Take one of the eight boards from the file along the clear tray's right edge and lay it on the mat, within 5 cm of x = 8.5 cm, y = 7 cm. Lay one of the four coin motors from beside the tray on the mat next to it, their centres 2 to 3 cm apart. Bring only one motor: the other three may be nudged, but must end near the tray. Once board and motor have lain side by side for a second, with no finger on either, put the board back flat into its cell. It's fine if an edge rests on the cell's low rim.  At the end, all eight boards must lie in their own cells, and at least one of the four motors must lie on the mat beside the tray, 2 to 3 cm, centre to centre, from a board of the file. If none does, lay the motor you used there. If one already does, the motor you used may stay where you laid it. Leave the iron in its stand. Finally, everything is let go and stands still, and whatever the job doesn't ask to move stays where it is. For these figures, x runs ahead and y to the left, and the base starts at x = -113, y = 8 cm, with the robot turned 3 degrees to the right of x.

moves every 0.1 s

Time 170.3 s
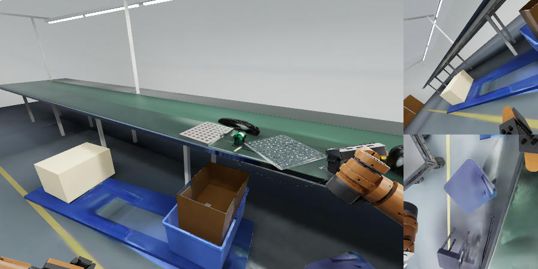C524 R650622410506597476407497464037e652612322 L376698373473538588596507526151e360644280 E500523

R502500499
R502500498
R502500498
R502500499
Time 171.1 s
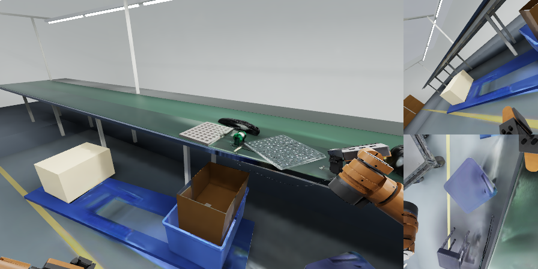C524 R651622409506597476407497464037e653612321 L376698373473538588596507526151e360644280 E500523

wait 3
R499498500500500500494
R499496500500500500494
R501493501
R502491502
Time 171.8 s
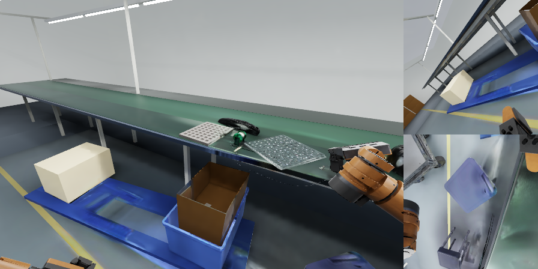C524 R651619409507597476407497463031e653611322 L376698373473538588596507526151e360644280 E500523

R504491503
R506493503
R503496501
hold
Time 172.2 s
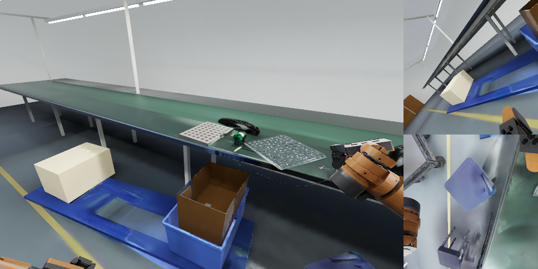C524 R653617410506597476407497464031e653610323 L376698373473538588596507526151e360644280 E500523

hold
hold
hold
hold
hold
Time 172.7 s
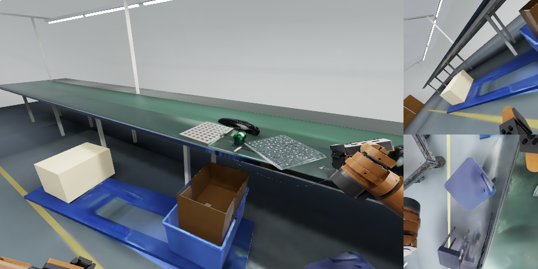C524 R653617410506597476407497464031e653610323 L376698373473538588596507526151e360644280 E500523

hold
hold
hold
hold
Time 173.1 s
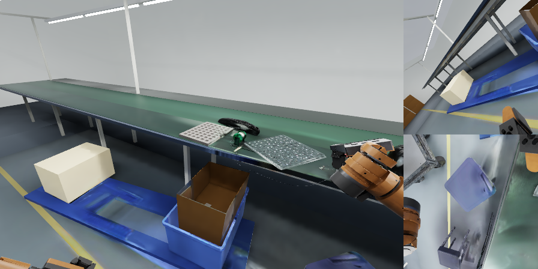C524 R653617410506597476407497464031e653610323 L376698373473538588596507526151e360644280 E500523

hold
hold
hold
hold
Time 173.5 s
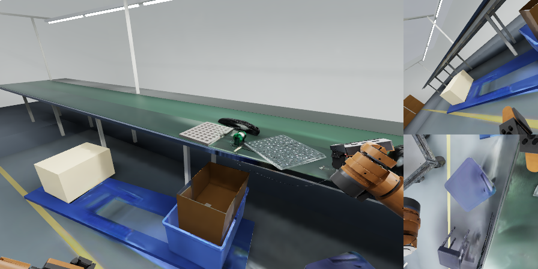C524 R653617410506597476407497464031e654610322 L376698373473538588596507526151e360644280 E500523

R503502501503493501500
R506503501506487503500
R506504499504492502500
R505504499504494502500
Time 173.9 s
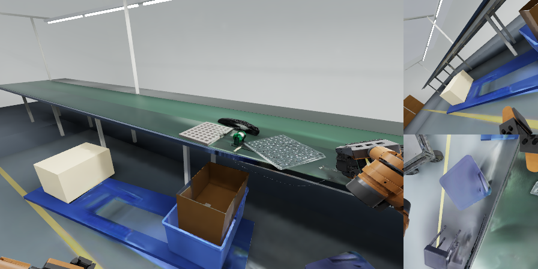C524 R654618411506599484413497451031e662613315 L376698373473538588596507526151e360644280 E500523

R505503500505490503500
R506504499504491502500
R505503500504492501500
R505503500504492501500
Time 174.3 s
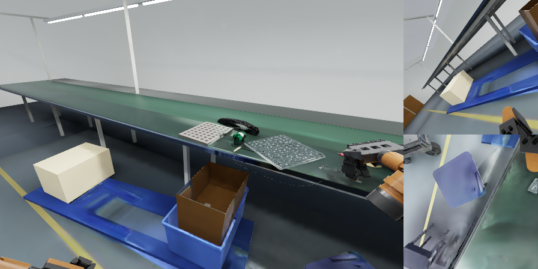C524 R656619411505600492421499439031e670616305 L376698373473538588596507526151e360644280 E500523

R505503499504493502500
R504503499503494502500
R504502500503495501500
R504502500503495501500
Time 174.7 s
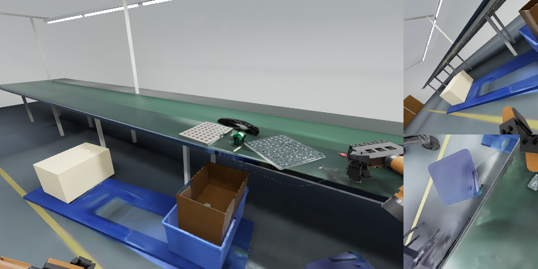C524 R657620411503600498427501432031e675617297 L376698373473538588596507526151e360644280 E500523

R503503500502495501500
R503502500502495501500
R503501500503496502500
R503502500502496501500
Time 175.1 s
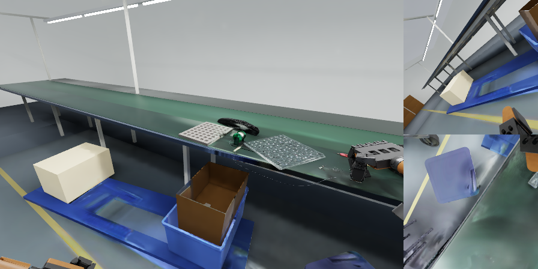C524 R658620411501600502432502426031e678617291 L376698373473538588596507526151e360644280 E500523

R503503500502496501500
R503502500502496501500
R503502500502496501500
R503501500503495501500
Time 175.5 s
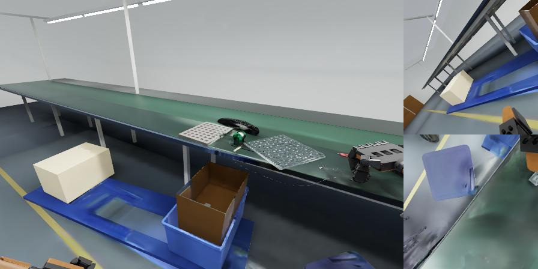C524 R659620411499600506438504422031e680618287 L376698373473538588596507526151e360644280 E500523

R503502500502495501500
R504503500502496501500
R503501500502497501500
hold
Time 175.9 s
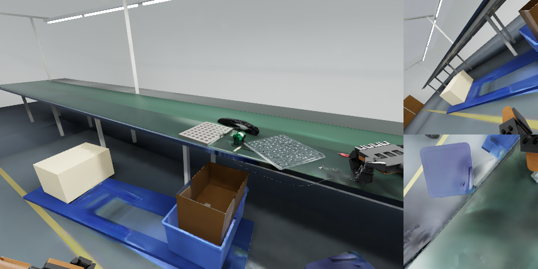C524 R660621411497600508442505419031e681618283 L376698373473538588596507526151e360644280 E500523

hold
hold
hold
R500502501
R499504502500498500500
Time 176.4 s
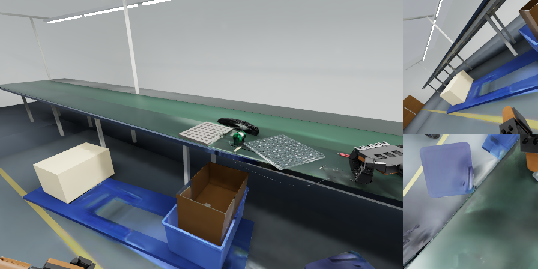C524 R659622412497600508443505418031e681618283 L376698373473538588596507526151e360644280 E500523

R499504501
R501504500
R501503501500500500494
R501502501500500500494
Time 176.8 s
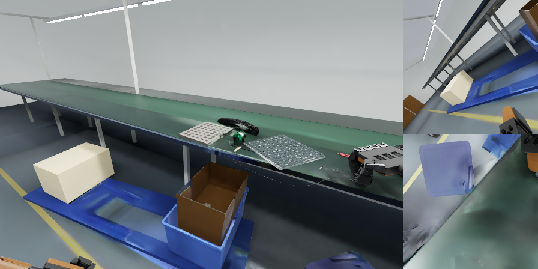C524 R660623412497600508444505418024e681618283 L376698373473538588596507526151e360644280 E500523

R500501500
R500502500
R498501498
R496500495
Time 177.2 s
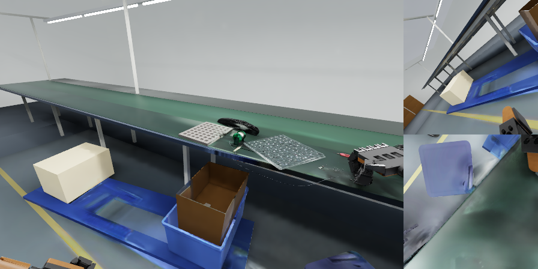C524 R659623411497600508444505418025e680619282 L376698373473538588596507526151e360644280 E500523

R495500493
R495501492
R495501493
R497500496
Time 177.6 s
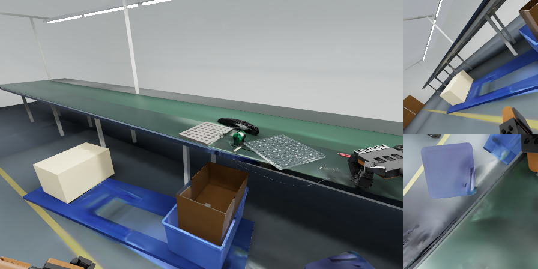C524 R657624409497600509444505418025e680620280 L376698373473538588596507526151e360644280 E500523

R497500496
R496500495
R496500495
R496500495
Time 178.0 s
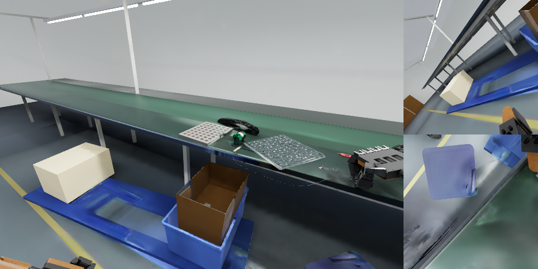C524 R656623407497600509444505418025e679621279 L376698373473538588596507526151e360644280 E500523

R496501496
R498501497
R498500497e504496498
R498500497e504496498
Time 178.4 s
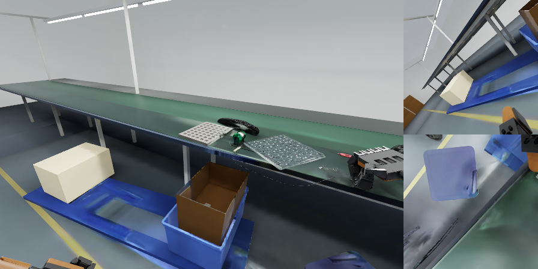C524 R655624405497600509444505418025e680620278 L376698373473538588596507526151e360644280 E500523

R498500497
R498500497
R498500498
R498500498
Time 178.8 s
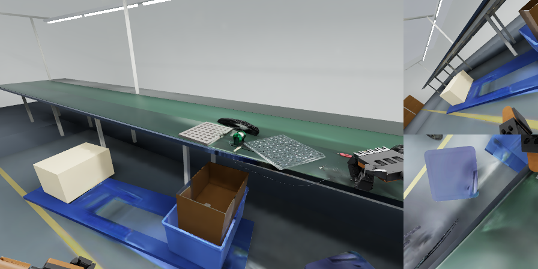C524 R654624404497600508444505418025e680620277 L376698373473538588596507526151e360644280 E500523

R498500498
R499500498
R499500498
R499500498
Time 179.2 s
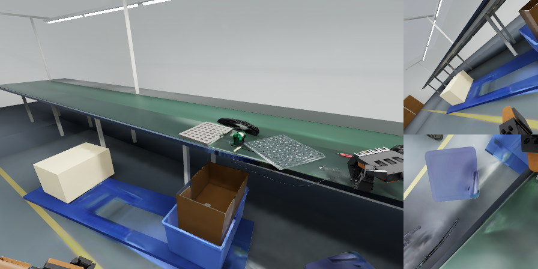C524 R653624403497600508444505418025e680620277 L376698373473538588596507526151e360644280 E500523

R499500498
R498500498
R498500498e505495499
R499500499e505495499
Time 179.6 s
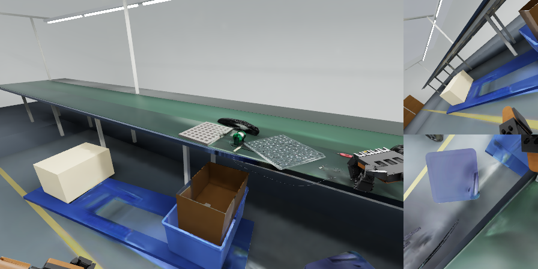C524 R653623403497600509444505418025e681620276 L376698373473538588596507526151e360644280 E500523

R500501498
R498501498
hold
hold
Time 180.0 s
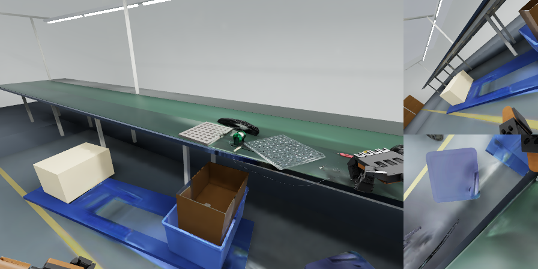C524 R652624402497600509444505418025e680620275 L376698373473538588596507526151e360644280 E500523

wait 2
R499497499500500500512
R499495498500500500512
R500497498505500501505
R501499499510500501500
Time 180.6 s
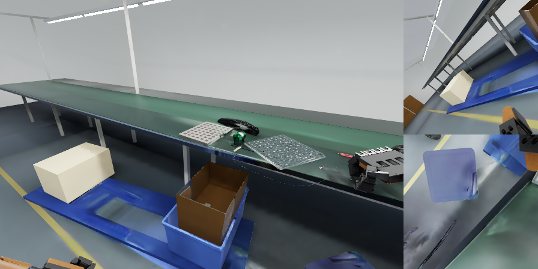C524 R652622402497599514444510418037e678623273 L376698373473538588596507526151e360644280 E500523

R502502498509501502500
R502503498505501502500
R501502499506500501500
R501500499508500501500
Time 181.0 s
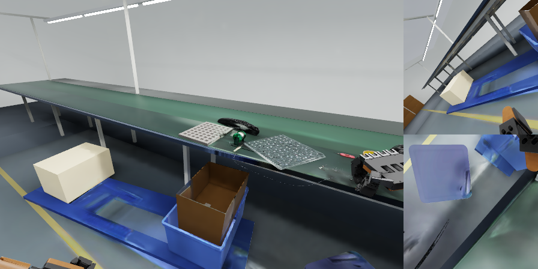C524 R653622401496597526443519420037e666632268 L376698373473538588596507526151e360644280 E500523

R502502498508501502500e467519489
R502502498508501502500
R501503499504501501500
R500503500
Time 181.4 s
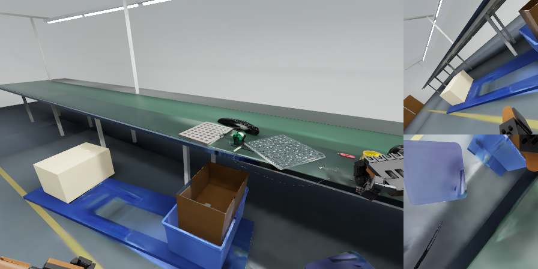C524 R653623400495594534442525422037e655638265 L376698373473538588596507526151e360644280 E500523

hold
R501501500500500500495
R501500501500500500495
R501500501
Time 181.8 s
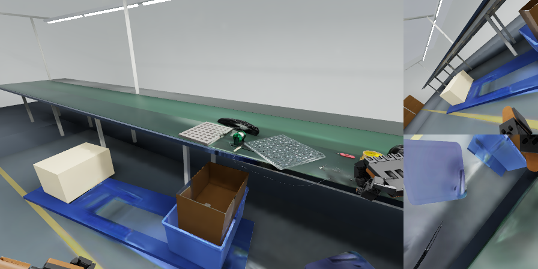C524 R654623401495594534442525422031e655639265 L376698373473538588596507526151e360644280 E500523

R501500501
R501500501500499500494
R500500501500499500494
hold
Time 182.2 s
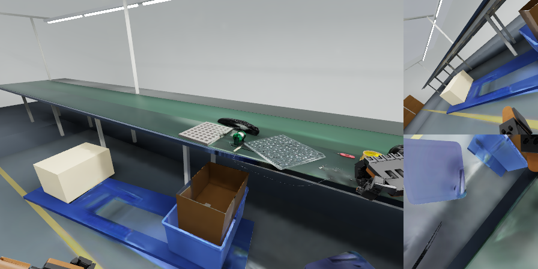C524 R654623401494594534443525422025e655638265 L376698373473538588596507526151e360644280 E500523

hold
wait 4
R501500499500504500500
R501500499500508500500
R500500499500510501500
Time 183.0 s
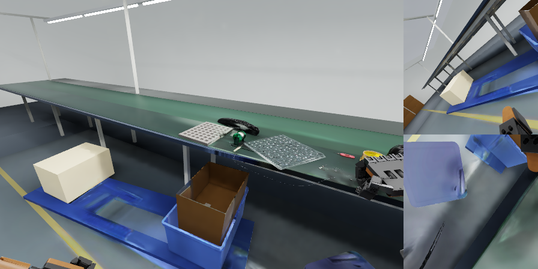C524 R654623401498594534436525427026e649640266 L376698373473538588596507526151e360644280 E500523

R501500499500511501500
R500500499500506501500
R499499499500505501500
R501499499500508500500
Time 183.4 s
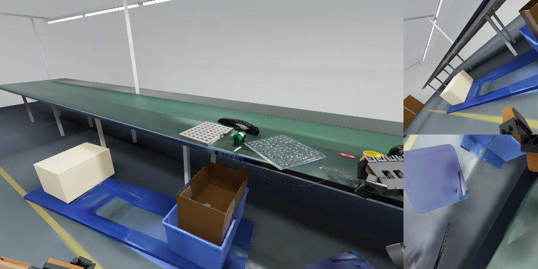C524 R655623400501594534428524435026e639643268 L376698373473538588596507526151e360644280 E500523

R499499500500505500500
hold
hold
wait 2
R500499499500500500510
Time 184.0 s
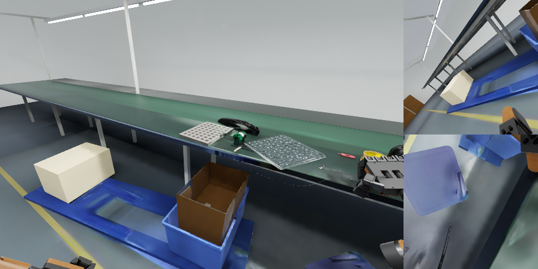C524 R655623400502594534426524437029e634644269 L376698373473538588596507526151e360644280 E500523

R499497498500500500510
R499498498505497500500
R500500499510493500500
R501504499510493501500
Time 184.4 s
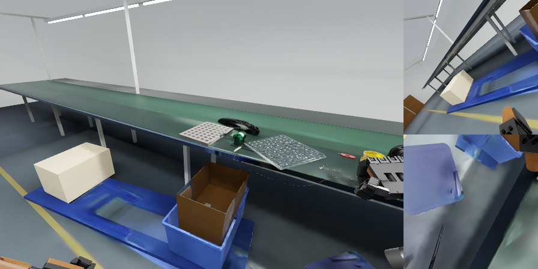C524 R654622400500590543431531435035e629645267 L376698373473538588596507526151e360644280 E500523

R502503499510493501500
R501502499510492501500
R502502498510493501500
R502502499505497500500
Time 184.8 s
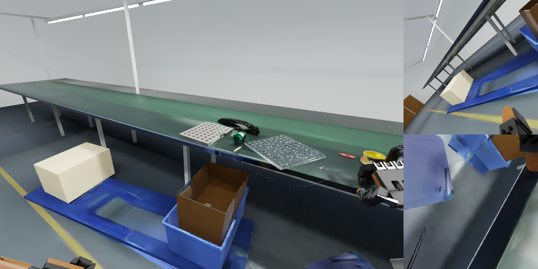C524 R654623399494583555438540433035e625645267 L376698373473538588596507526151e360644280 E500523

R501503500
R500502500
hold
hold
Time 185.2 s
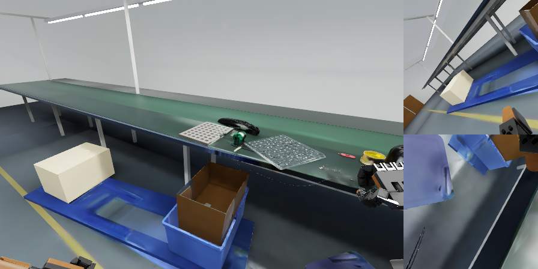C524 R655624399494583555438540433035e624645267 L376698373473538588596507526151e360644280 E500523

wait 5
R501500500500500500493
R501500500500500500493
R500501500502500501500
R500501500504501501500
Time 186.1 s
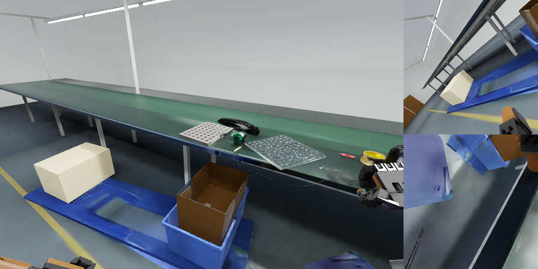C524 R655624399494582557438542434028e623645268 L376698373473538588596507526151e360644280 E500523

R500500501504501501494
R500500500504501501494
R500501500504501500500
R500501500504501500500
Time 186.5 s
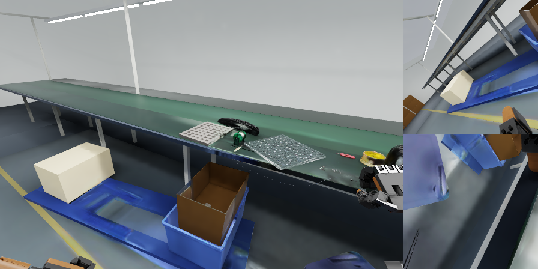C524 R655624399495578562437545437022e619645269 L376698373473538588596507526151e360644280 E500523

hold
Re493499505
Re494499504
hold
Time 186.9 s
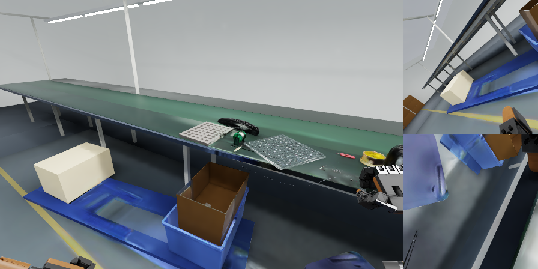C524 R655624399495578563436546438022e617645270 L376698373473538588596507526151e360644280 E500523

hold
hold
hold
R500498500
R500496500
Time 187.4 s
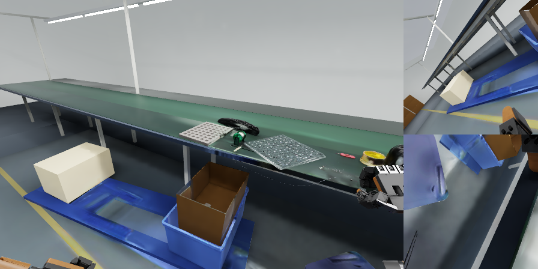C524 R655623400495578563436546438022e617645270 L376698373473538588596507526151e360644280 E500523

R500493501
R501491502
R501488507
R501486511
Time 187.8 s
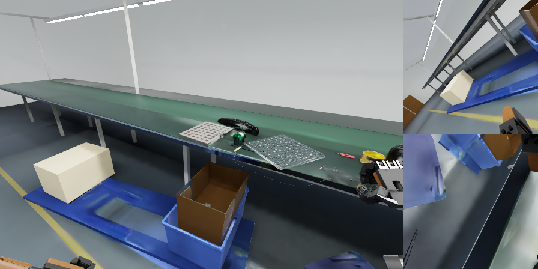C524 R655619402495578562436545438022e618645272 L376698373473538588596507526151e360644280 E500523

R501491507
R500498502
hold
hold
hold
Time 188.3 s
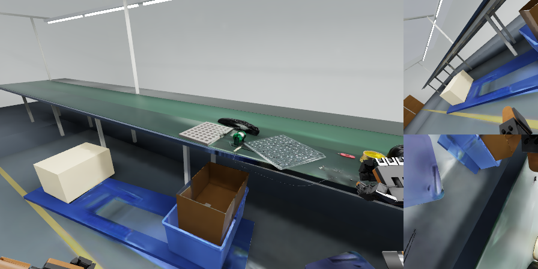C524 R655618403495578563436546438022e619645274 L376698373473538588596507526151e360644280 E500523

R498498505498503501500
R496497511495506501500
R495497509496505501500
R493497509497504501500
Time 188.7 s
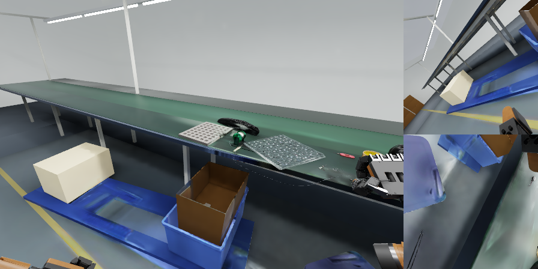C524 R654617406498581558431541440022e614644277 L376698373473538588596507526151e360644280 E500523

R492497511497504501500
R492496511497504501500
R493497510497504501500
R492498510497503501500
